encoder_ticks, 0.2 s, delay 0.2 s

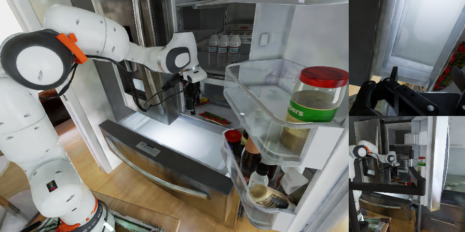R joints -26 4 -1 -114 -5 121 64, 514 -285 412, 1 -11 -99, 100 0 1, 89. Camera -146 -475 862, 75 35 -57, 35 -93 -11
1749,2094,2034,754,1996,3429,2778,89

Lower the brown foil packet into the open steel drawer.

1763,2240,2029,917,1968,3407,2904,89
